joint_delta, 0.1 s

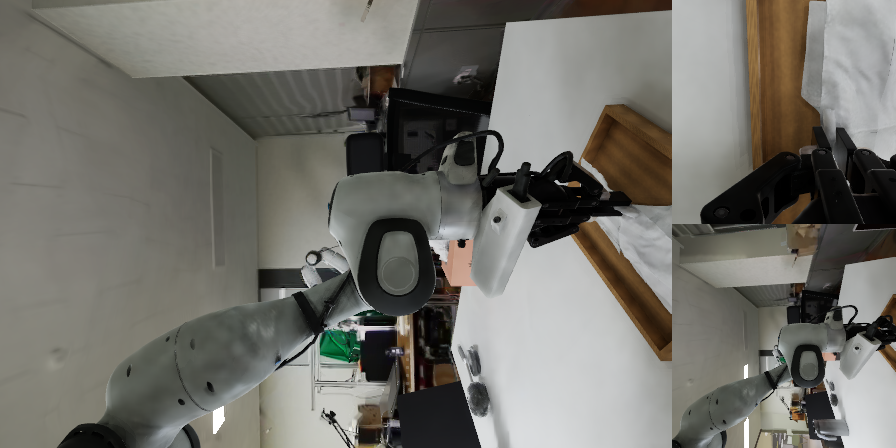R joints -32 39 -6 -118 12 155 -39, 446 -358 71, -1 0 -100, 14 99 0, 8. Camera 78 -586 382, 83 56 7, 4 6 -100

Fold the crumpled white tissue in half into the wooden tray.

R489535507530502512488492
